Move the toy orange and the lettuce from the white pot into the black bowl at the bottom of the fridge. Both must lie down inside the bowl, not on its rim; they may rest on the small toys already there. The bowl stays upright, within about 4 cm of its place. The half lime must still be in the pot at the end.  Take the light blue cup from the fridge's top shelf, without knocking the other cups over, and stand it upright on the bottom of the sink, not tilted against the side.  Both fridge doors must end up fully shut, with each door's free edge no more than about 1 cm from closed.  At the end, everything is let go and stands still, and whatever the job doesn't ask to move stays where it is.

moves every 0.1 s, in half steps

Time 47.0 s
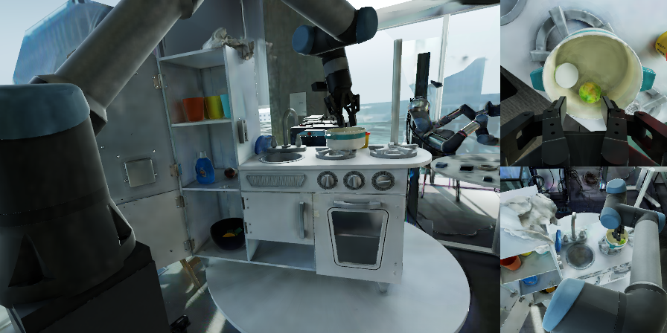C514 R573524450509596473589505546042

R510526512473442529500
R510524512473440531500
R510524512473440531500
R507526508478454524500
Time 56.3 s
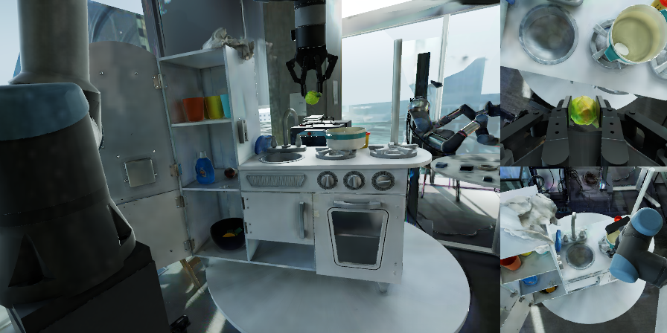C514 R539498428502598518599500489028

R408704511
R383722502
R402674499
R384678489
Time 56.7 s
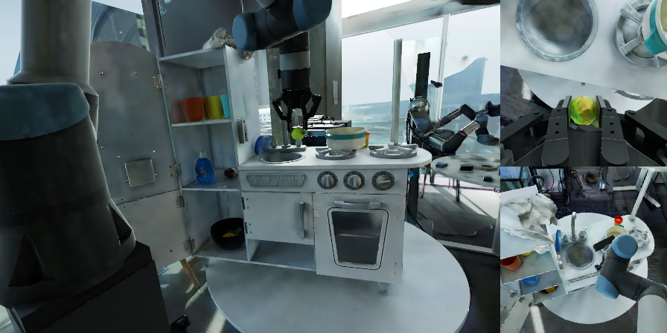C514 R527524429502598518599500489028

R364678477
R338684463
R366646465
R352638454
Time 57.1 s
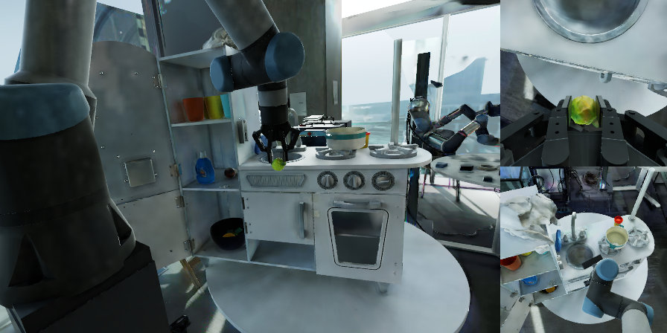C514 R513542426502598518599500489028

R344628444
R330620433
R324610423
R331590421
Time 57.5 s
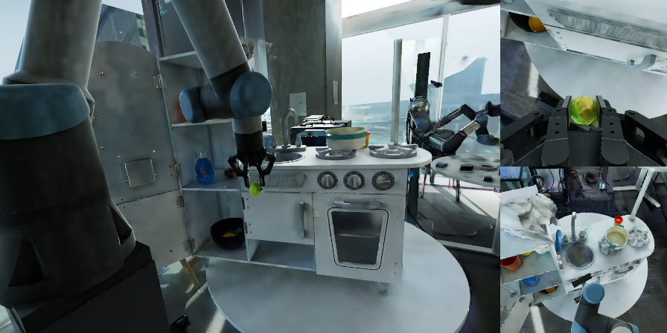C514 R495557420502598518599500489028

R346570424
R373550434
R407534449
R440520467
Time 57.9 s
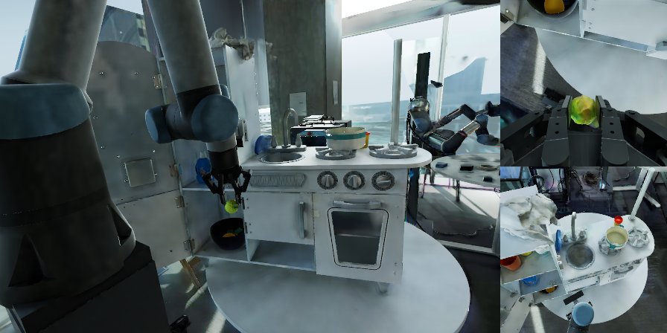C514 R476565411502598518599500489028

R465512480
R482508490
R491504496
R495504497
